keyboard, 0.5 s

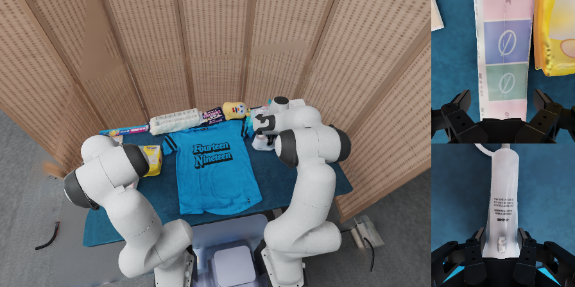R 291 1112 775, 0 100 0, -19 0 -98, 44. L -499 1119 560, 0 100 0, 100 0 -6, 85. Camera 1186, -2 83 56, 100 2 0

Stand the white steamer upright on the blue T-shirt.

R> a21 r42 s16 x40 L> d1 f3
